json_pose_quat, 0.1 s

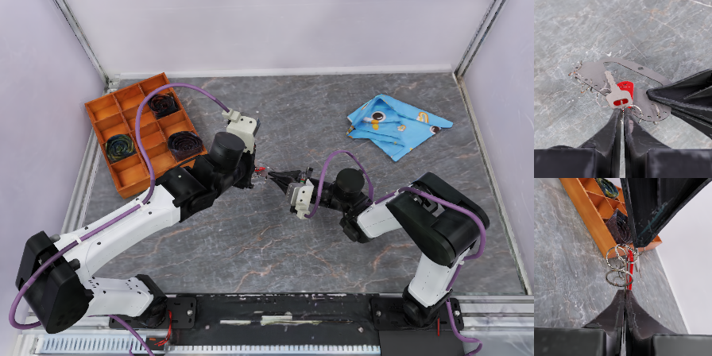R 289 23 150, 28 96 4, 69 -23 69, 2. L 292 72 190, 74 -36 -57, -38 -92 8, 2. Camera -164 2 955, 49 4 -87, 1 -100 -4
{"right": {"position": [0.289, 0.023, 0.150], "rotation": [0.189, -0.360, -0.591, -0.697], "gripper": 0.002}, "left": {"position": [0.292, 0.072, 0.190], "rotation": [0.127, 0.871, -0.155, 0.448], "gripper": 0.002}}

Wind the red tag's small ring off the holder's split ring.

{"right": {"position": [0.297, 0.017, 0.129], "rotation": [0.182, -0.389, -0.595, -0.680], "gripper": 0.000}, "left": {"position": [0.295, 0.072, 0.199], "rotation": [0.142, 0.869, -0.148, 0.450], "gripper": 0.000}}
